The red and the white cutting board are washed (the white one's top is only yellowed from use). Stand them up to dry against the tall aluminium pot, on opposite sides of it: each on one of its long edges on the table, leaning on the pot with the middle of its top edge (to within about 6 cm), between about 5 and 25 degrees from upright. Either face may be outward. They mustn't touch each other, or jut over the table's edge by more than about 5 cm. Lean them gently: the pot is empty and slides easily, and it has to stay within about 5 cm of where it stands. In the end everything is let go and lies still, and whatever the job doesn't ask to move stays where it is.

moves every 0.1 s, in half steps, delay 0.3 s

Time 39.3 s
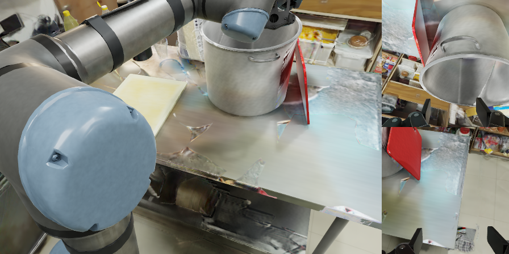C546 R622591350509588547598500482087 L545583437521574564402514517068

L386394545485508508508
L375386549482508509505
L370380551482510509508
L399410541488508507508
L399410541488508507505
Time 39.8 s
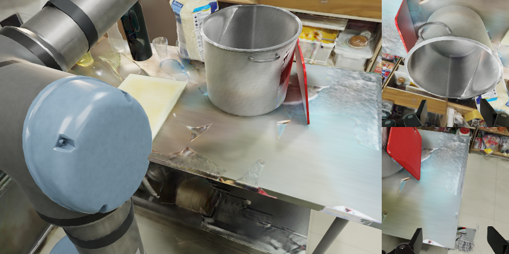C546 R622591350509588547598500482087 L528568443520579558403510520076

L396408542487508509508
L385400547484508510505
L409420539488506507500
L434444526491504505500
L462470515495502502500
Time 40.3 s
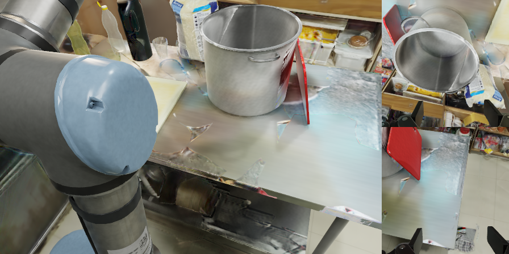C546 R622591350509588547598500482087 L512553450519584551403507524084

L480486508
L491494505
L496498505
hold
hold
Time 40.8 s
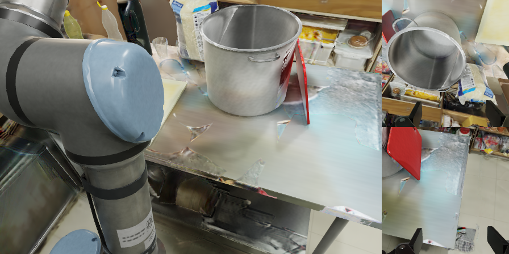C546 R622591350509588547598500482087 L504547452518586547403506525088

hold
hold
hold
hold
L498518519499500502500
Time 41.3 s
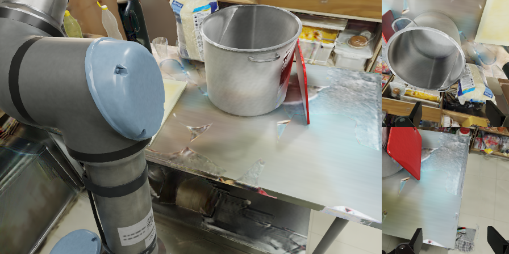C546 R622591350509588547598500482087 L504546453518587547403507525088

L485568575496502505500
L460646654491504509500
L460638645492504507500
L432718709489506510500
L443676663491504509500
L406764717488506512500
L421712666489504508500
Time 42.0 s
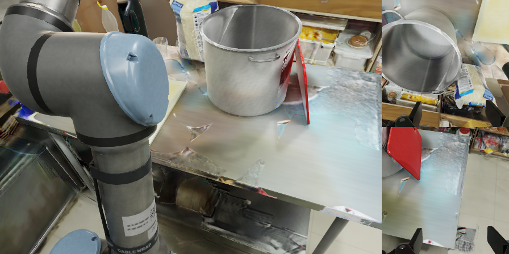C546 R622591350509588547598500482087 L500561469516588544404504526088

L436664625492504507500
L400746659488506507500
L418698621490504506500
L367812665485506508500
L391754628488506507500
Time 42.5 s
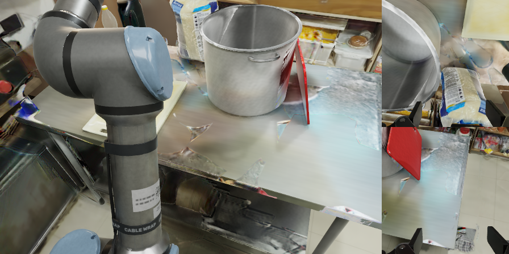C546 R622591350509588547598500482087 L489591494513591539404501528088

L414696592491504505500
L379768602488506506500
L405710574491504505500
L361800587487506505500
L390738563489506504500
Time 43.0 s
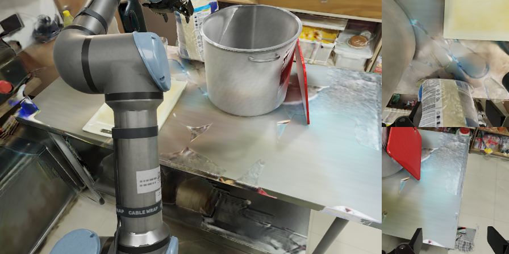C546 R622591350509588547598500482087 L474628514510594534405499531088

L415680544492504503500
L398718538490506502500
L391736530490506502500
L407700523490504502500
L420674515493504501500
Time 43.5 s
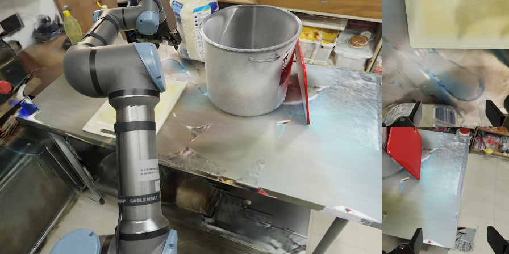C546 R622591350509588547598500482087 L458662524509595529406499533088

L448614506495502502500
L470570503
L482538500
L491520500
L494510499
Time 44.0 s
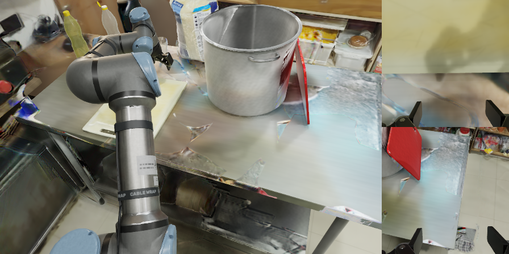C546 R622591350509588547598500482087 L446688527509596525406500535088

L496506500
L497504501
hold
hold
hold
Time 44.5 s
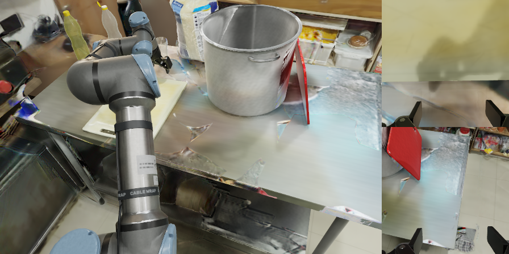C546 R622591350509588547598500482087 L445691527509597524407499536088

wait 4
L501500498
L501502498
L501504498
L501506498
L500508500
L500508500
L500508500
L500510500
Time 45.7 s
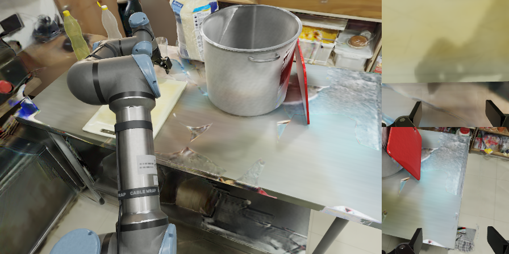C546 R622591350509588547598500482087 L444691527509597524407499536088

L501512498
L501514498
L501514498
L501514498
L500512500
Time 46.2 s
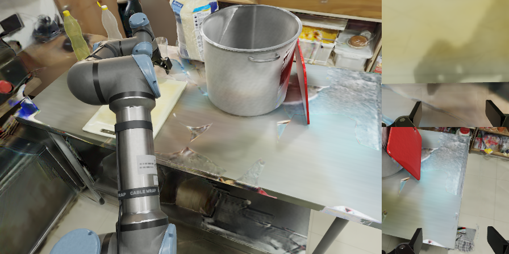C546 R622591350509588547598500482087 L444692527508597524407499535088

L500512500
L500512500
L500512500
L500510500
L500510500
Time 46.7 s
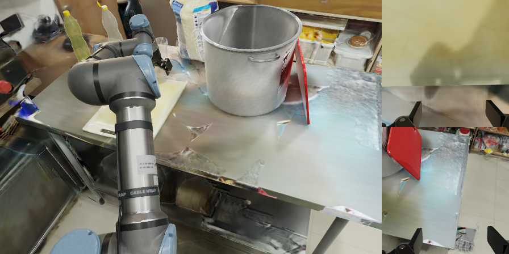C546 R622591350509588547598500482087 L444693527509597524407499535088

L501510498
L501510498
L501510498
L501510498
L500510500
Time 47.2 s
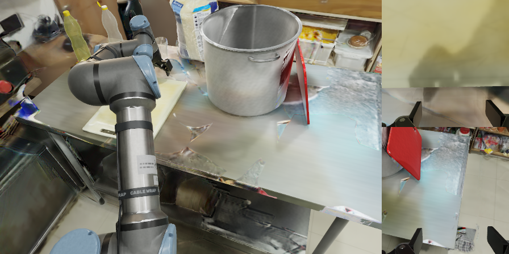C546 R622591350509588547598500482087 L444694527508597524407499535088

L500510500
L500510500
L500508500
L500508500
L500508500
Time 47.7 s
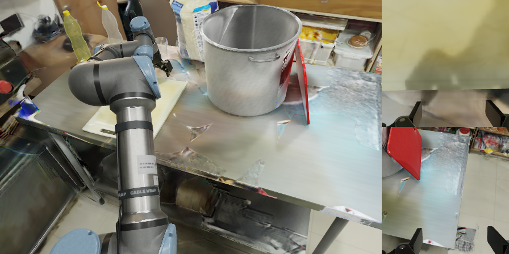C546 R622591350509588547598500482087 L444695527509597524407499535088

L501508498
L501508498
L501508498
L500508500
L500508500
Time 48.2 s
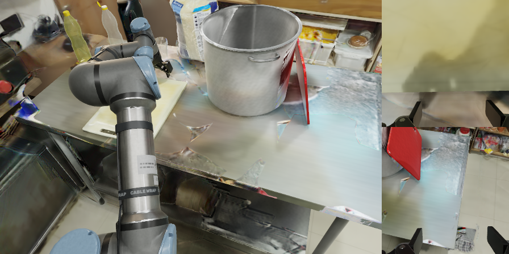C546 R622591350509588547598500482087 L444696527509597524407499535088

L500510500
L500500500
hold
L500498500
L501496498
hold
L499494497
L496490494
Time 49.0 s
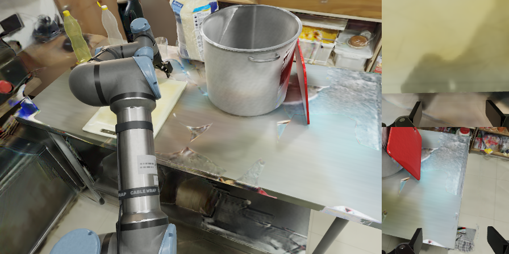C546 R622591350509588547598500482087 L444697527509597524407499536088

L492492483
L489492473
L486492465
L484492459
L483492457
L482494454
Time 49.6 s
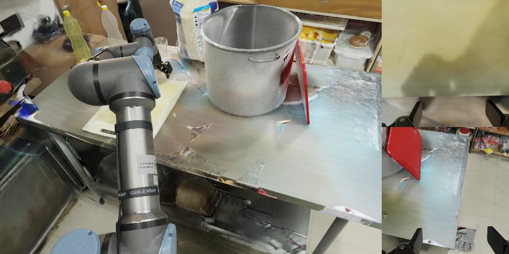C546 R622591350509588547598500482087 L444697525509597524407500535088

L480496453
L480496453
L480496453
L484496459
L484496459
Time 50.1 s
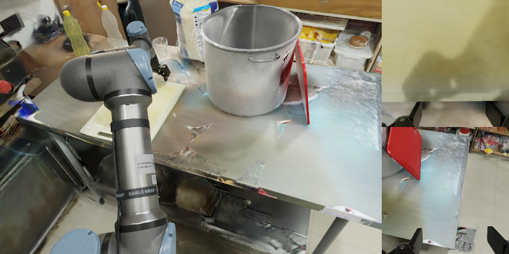C546 R622591350509588547598500482087 L441696518509597524407500536088

L484494459
L483494457
L482494454
L482496454
L480496453
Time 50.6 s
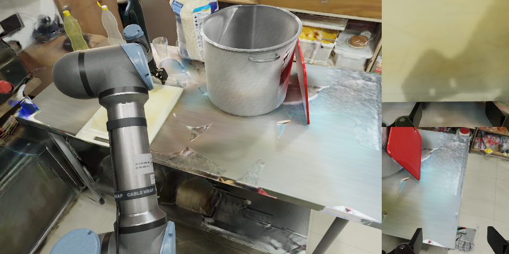C546 R622591350509588547598500482087 L439696512509597524407500536088

L480496453
L484496459
L488466470
L492436480
L474406461503494488500
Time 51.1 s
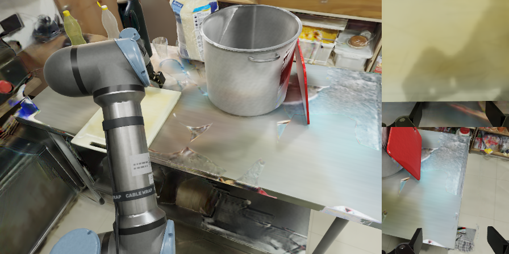C546 R622591350509588547598500482087 L437696505509597524407500536088

L454384438504490478500
L436372416505484467491
L422368399505482461491
L437398419505484467487
L435396414506484465487
